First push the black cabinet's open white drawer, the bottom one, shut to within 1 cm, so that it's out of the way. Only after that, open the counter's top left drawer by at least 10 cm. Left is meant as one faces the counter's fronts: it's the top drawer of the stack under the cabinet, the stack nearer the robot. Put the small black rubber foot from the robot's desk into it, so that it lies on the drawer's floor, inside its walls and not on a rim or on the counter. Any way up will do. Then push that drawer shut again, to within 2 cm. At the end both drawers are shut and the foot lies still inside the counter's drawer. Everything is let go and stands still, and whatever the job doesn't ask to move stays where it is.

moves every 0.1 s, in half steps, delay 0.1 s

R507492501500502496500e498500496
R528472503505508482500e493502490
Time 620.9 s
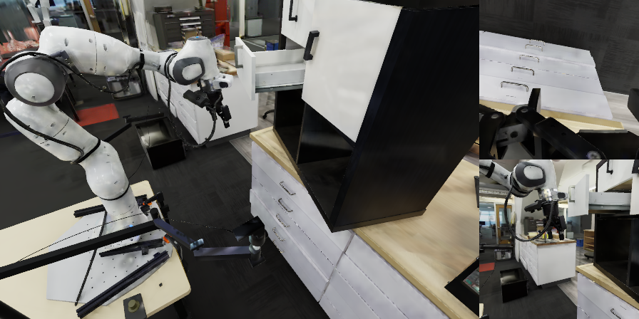C539 R483630463517598505439507579089e372553393

R554438508511516466500e487504477
R577396515520524449500e480506461
R584360523530528437500e473510447
R573332530539528433500e470514437
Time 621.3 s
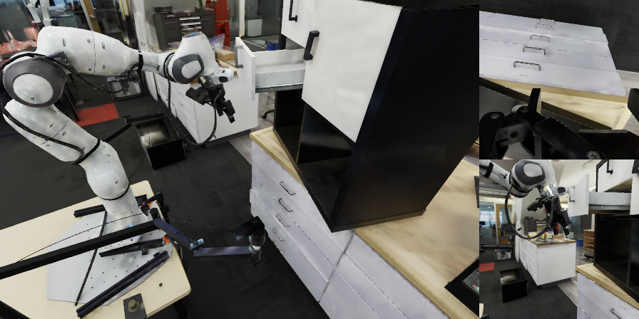C539 R493620466538592509449512585089e371553391

R556322535546524434500e470516430
R533332538550516441500e474518430
R513358533547510454500e478516439
R499404522537504470500e484514452
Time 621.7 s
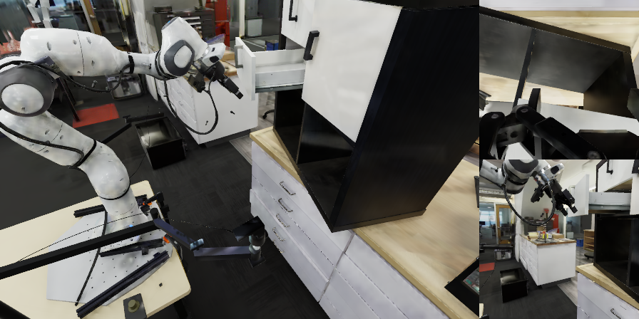C539 R502594472566572522462506592089e368554384

R493448510523502483500e489510468
R495478503512500492500
R496494500506500495500
hold
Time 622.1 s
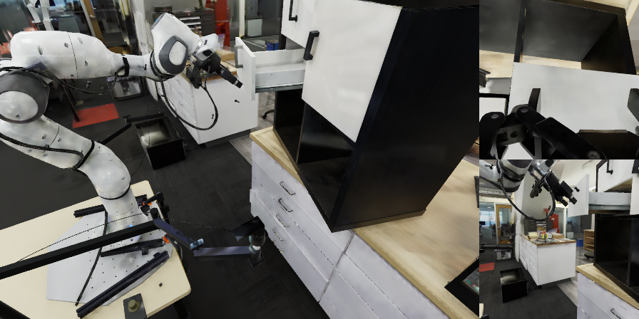C539 R501588474570566527463501593089e367555380

hold
R498498496
R496496497
R496496497
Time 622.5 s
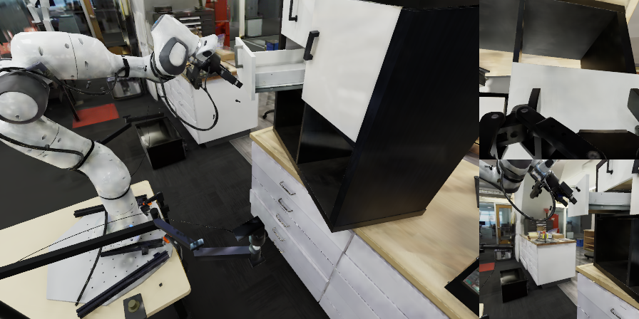C539 R502588474571565528463500593089e367556380

R496498497
hold
hold
hold
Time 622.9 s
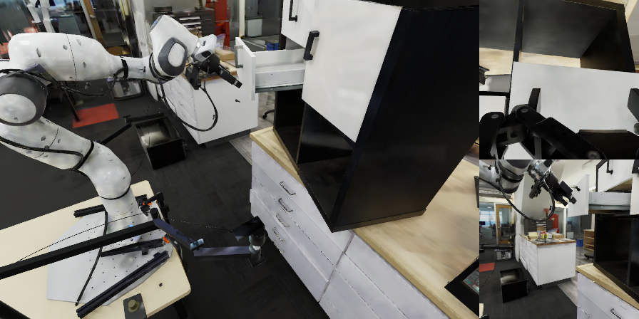C539 R501587473571564529463500593089e366556379

hold
hold
R512500503500500500460
R525500506500500500460
R536502507498500501460
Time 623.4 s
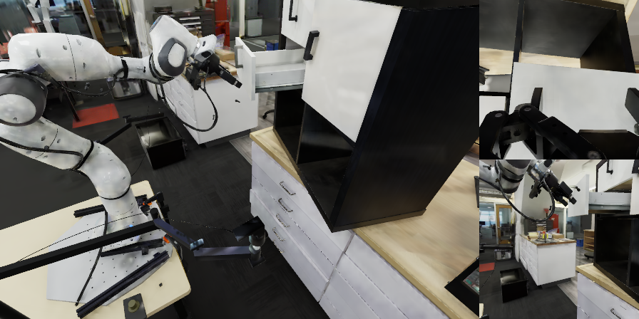C539 R501587473571564529463499593074e367556379

R545504512498500501460
R553502515498500501466
R557498518497498499477
R559496517497498499487
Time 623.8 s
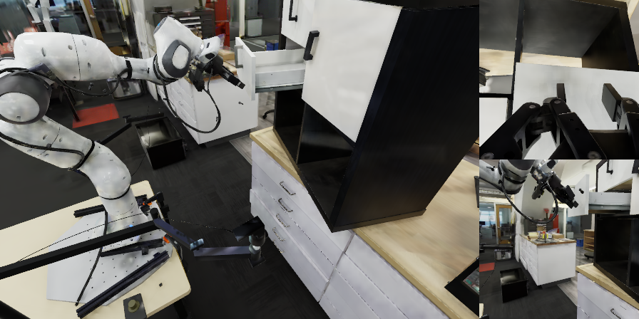C539 R506589473571564529464498593033e369555381

R559494519
R573494519
R586492524
R610492528
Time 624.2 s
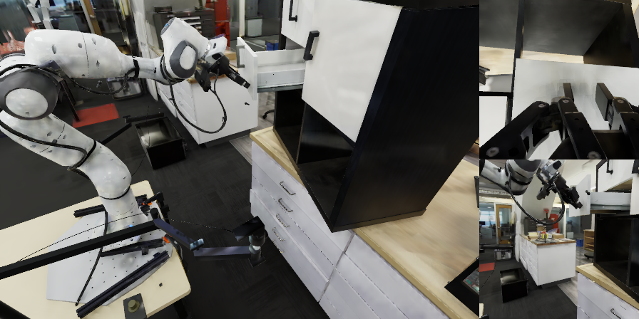C539 R511589474571564529464498593030e374553384

R629490530
R643490532
R650490533
R653490534
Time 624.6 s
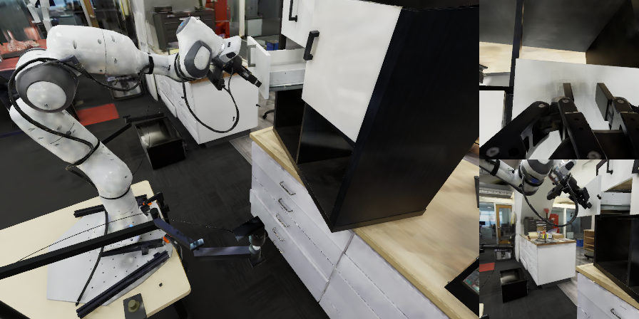C539 R525589477571564530463498593030e384552391

R653490534
R650490533
R650490533
R648490532
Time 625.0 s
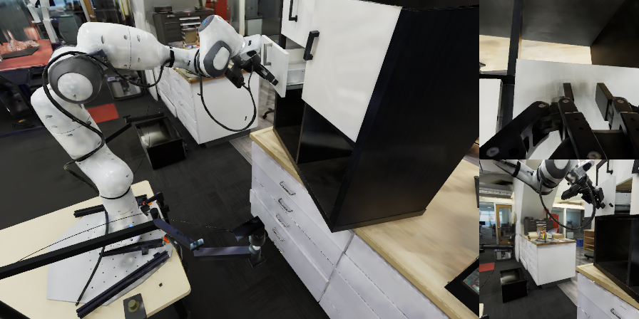C539 R544588480570565530463497593030e397553404

R643490532495498498500
R626490529495498498500
R607490525495498498500
R576492520
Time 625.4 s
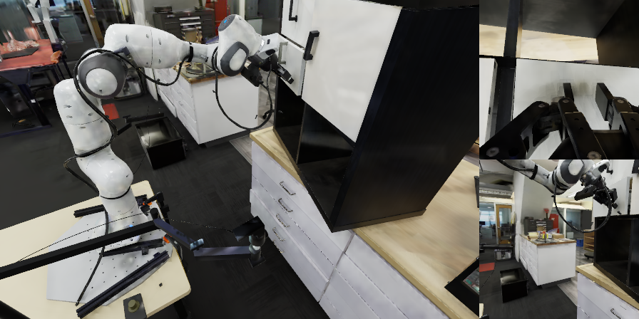C539 R557588482571564529463498593030e406556412

R551492516
R532494512
R522494510
R517496508
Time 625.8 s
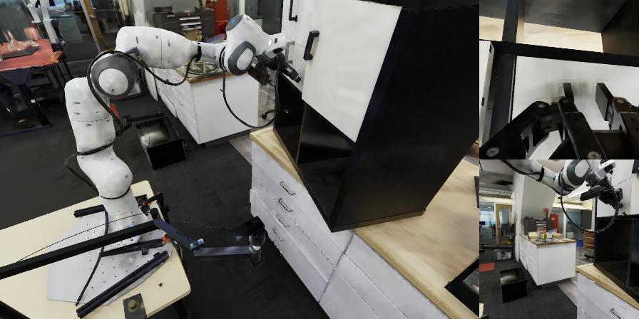C539 R562587483572563528464500593030e410558416

R515498508
R515500508
R512500507
R510500507
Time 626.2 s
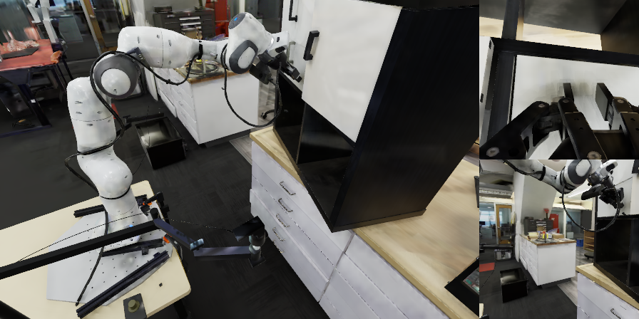C539 R563587484571564529463500593030e411559417

R503500505
R500500504
hold
R500500504
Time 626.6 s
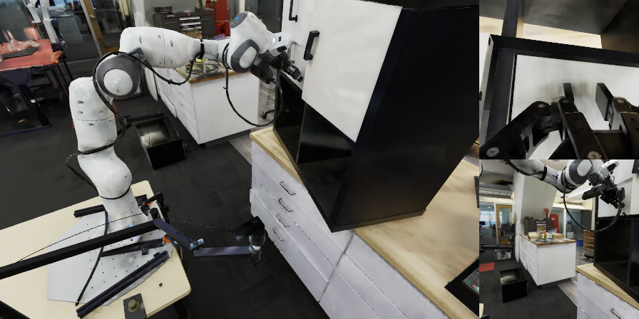C539 R564587484571565529463500593030e411559418

R500500504
R480502500
R462504498
R422514490503502501500
R385524481504502503500
R366542472510506511500
R357556468515508517500
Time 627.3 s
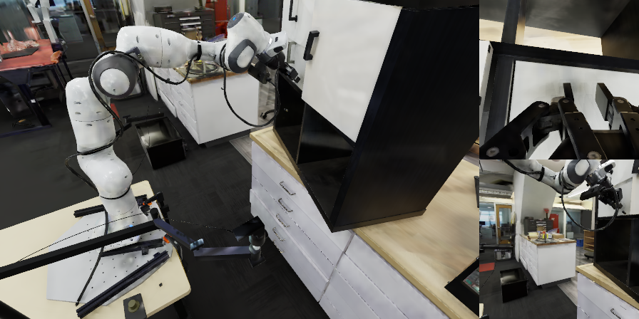C539 R558589483570566527464500593030e408557415

R372578463523512525500
R390596463526516532500
R408614464531520538500
R419624467536522545500
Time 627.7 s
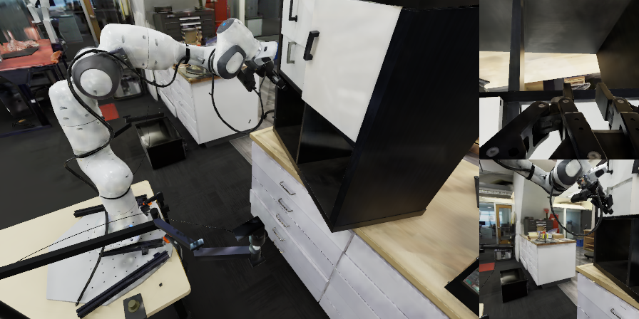C539 R547599479563572529471487595030e402554408

R425628467536524549500
R427626466536524549500
R429624467534524550500
R430622469534524550500
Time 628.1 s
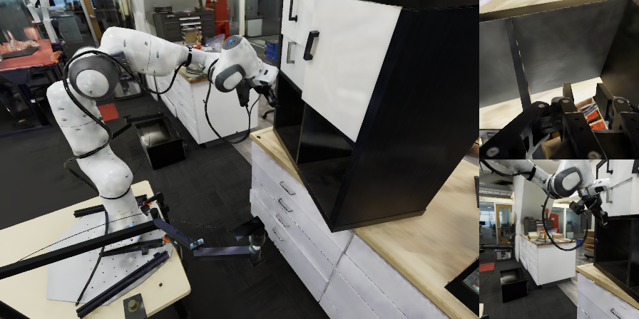C539 R541616475550579536489465593030e402554407

R436630466535524547500
R444636465535524546500
R454650458536526543500
R460662452537528542500
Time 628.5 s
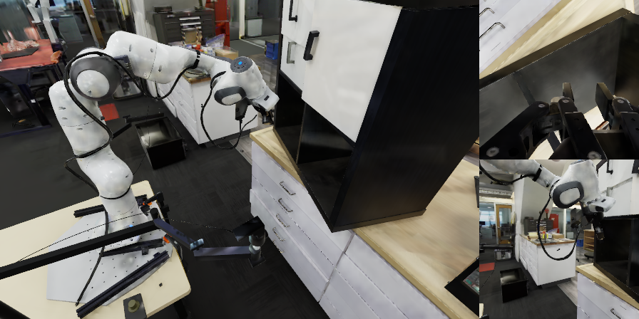C539 R537634471536581546510448585030e404555409

R475674446538530535500
R485682439537534531500
R497684433535534523500
R505684429533534520500
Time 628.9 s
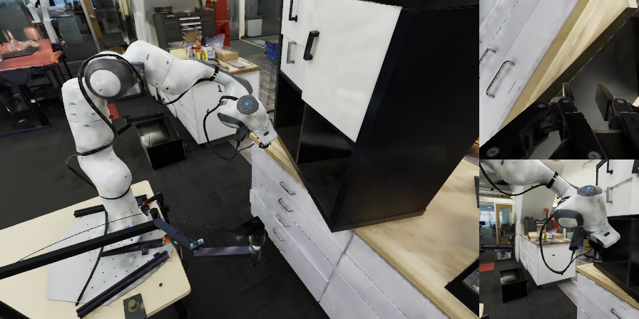C539 R537658464533575557531434569030e413559414

R513682430531534514500
R519678432529534511500
R525672435528534509500
R530668437528534507500
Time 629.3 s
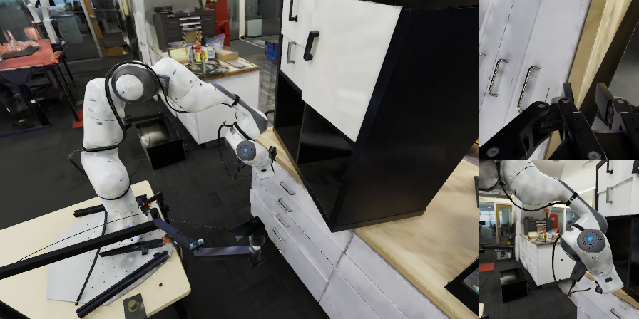C539 R542684454541566563544425550030e426568420

R530652446525530506500
R529640453522528505500
R529618482516520506500
R532600507511514506500
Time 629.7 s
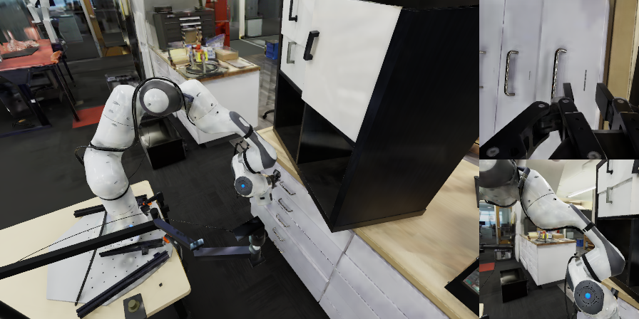C539 R549705447550557565550420533030e440580423

R531580534505508506500
R532566549503506505500
R523550544501504506500
R517540532497504508500
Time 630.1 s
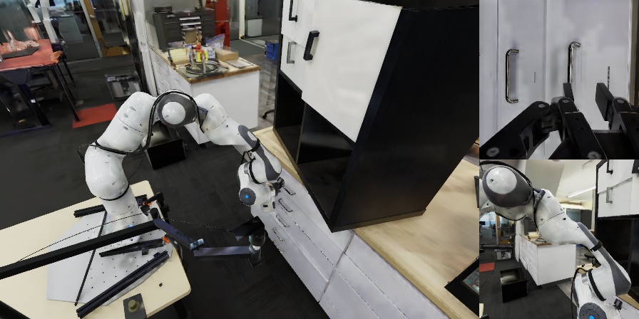C539 R556716454551554567550418528030e447591426

R510534517495504509500
R505528511495506509500
R504528509496508511500
R502528510494508511500
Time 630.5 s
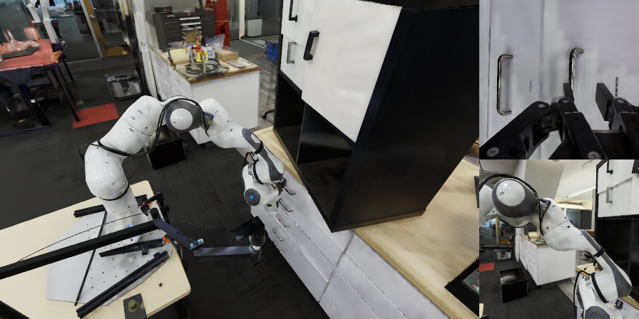C539 R559719458551553568548417529030e450597428

R501530511494508511500
R501530511494508511500
R501530511494508511500
R500528509494508511500
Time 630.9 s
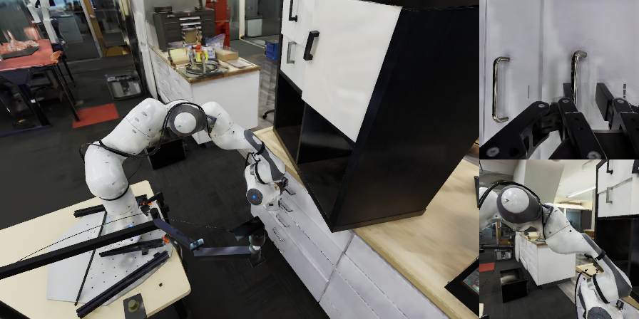C539 R562723462551553568548417529030e452601429

R496522502494508511500
R491516495494508511500
R490510493494508511500
R488504493494508511500
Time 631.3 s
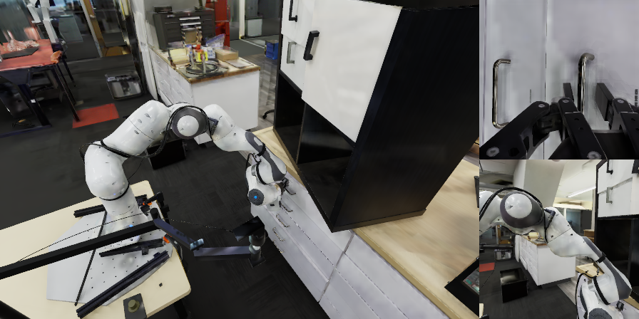C539 R563725463551553568548417529030e453603430

R488502493494508511500
R488502493494508511500
R486502493495506509500
R485500496496502506500
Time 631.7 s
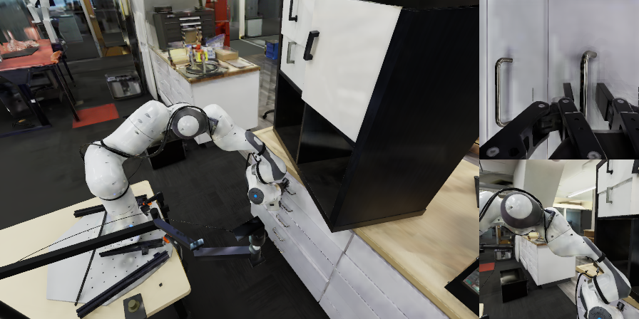C539 R563726463551556565552419528030e452604430

R487496495
R488494493
R489494492
R489494494
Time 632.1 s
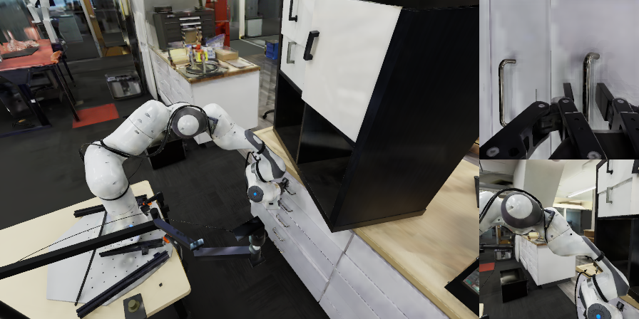C539 R563726463551557564553420528030e452603431

R489494496
R491496500
R494498501
R496500502
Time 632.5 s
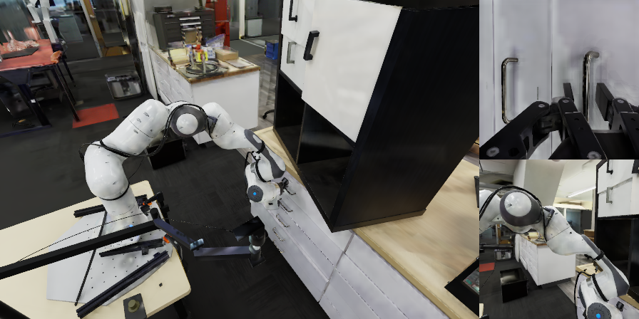C539 R562725462551558564553421529030e452602431

hold
hold
hold
hold
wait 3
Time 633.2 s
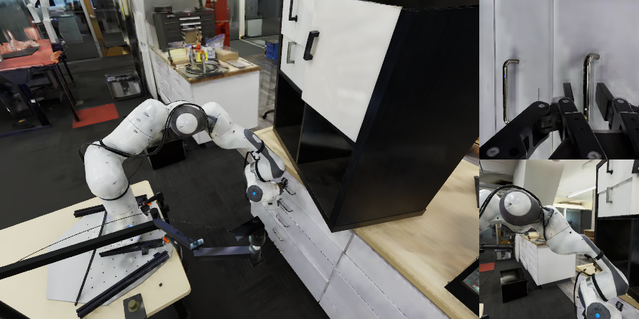C539 R561725462550557565553421529030e451602431

hold
hold
hold
hold
R502502499500500500470
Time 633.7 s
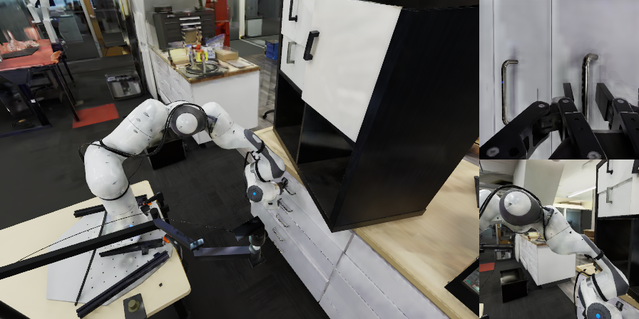C539 R561725462550557565553420529030e451602431

R502502499500500500470
R502502499500500500474
R502502499500500500484
R499506498500500500493
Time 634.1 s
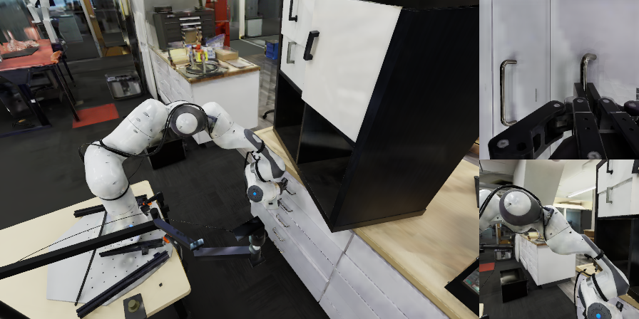C539 R562725462550557565553420529008e451602430

R499506498500500500493
R499506498500500500492
R499506498
R499506498
R499506498
R499506498
R499504498
R499504498
R482504491
R467506480
R437506465
R407506448
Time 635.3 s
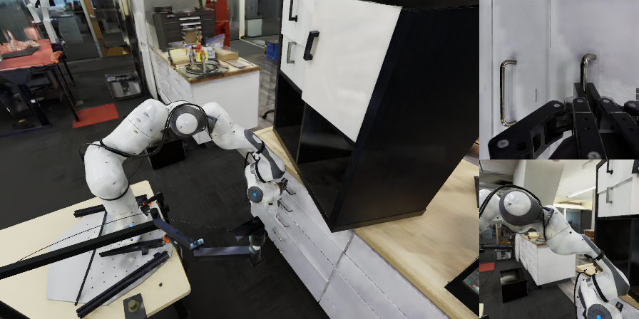C539 R561725462550556566552419528008e451600430

R384506435
R367506428495504504493
R360504422495504504492
R357504421495504504492
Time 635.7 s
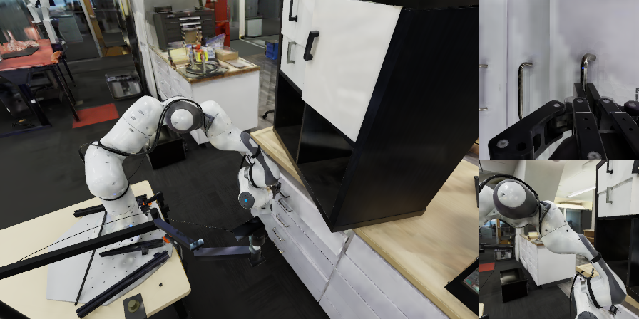C539 R549725455550555567551419528008e449594427

R362504423495504504492
R369504429495506504492
R390504439495506504492
R410504449495506504492
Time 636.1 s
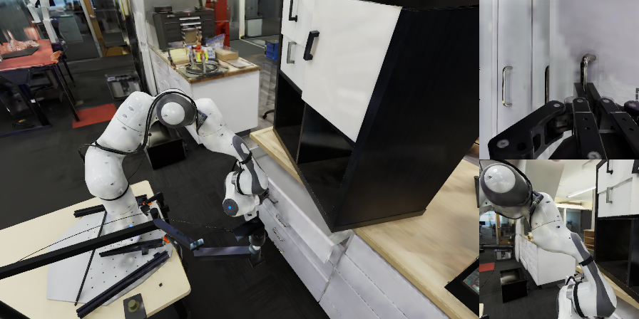C539 R533725447550555567551419528008e446587423

R437504465495506504492
R460504477495506504492
R475504485495504504492
R484504490495504503492
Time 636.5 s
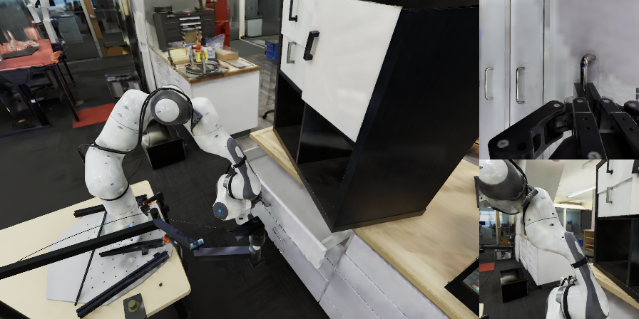C539 R527725444550555567552419528008e444584422

R487504491495504503492
R487504491495504503492
R487504491495504503492
R487504491495504503492
R487504491495504503522
R487504491495504503522
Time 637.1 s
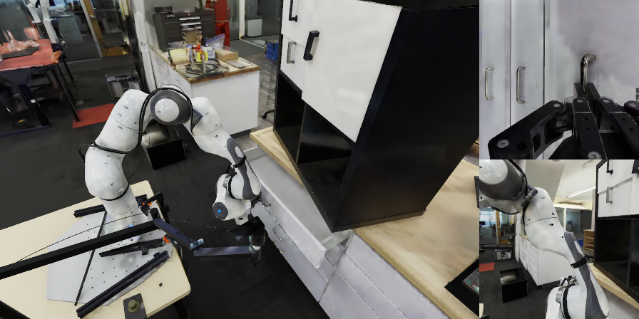C539 R527725444550555567552419528009e444584422

R487504491496504502521
R496496495496504502511
R504492500
R506490499
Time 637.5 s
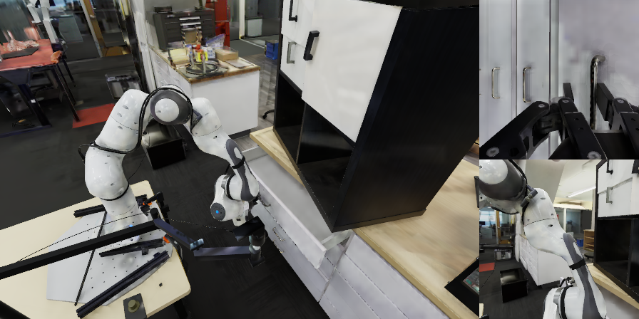C539 R525726443550557566553420529030e444584422

R506490499
R504490500
R505490502
R504490503
